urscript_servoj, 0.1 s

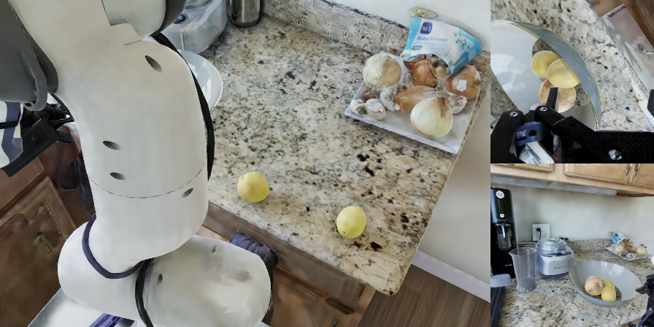R joints 16 8 61 -138 -61 118 74, 250 408 126, 64 -22 -73, -48 63 -61, 88. Camera -168 -206 846, 54 31 -78, 49 -87 0
servoj([0.2830, 0.1431, 1.0571, -2.4005, -1.0663, 2.0542, 1.2834])
rq_move(0)

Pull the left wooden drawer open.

servoj([0.4416, 0.3874, 0.9906, -2.3133, -1.2687, 1.8688, 1.3575])
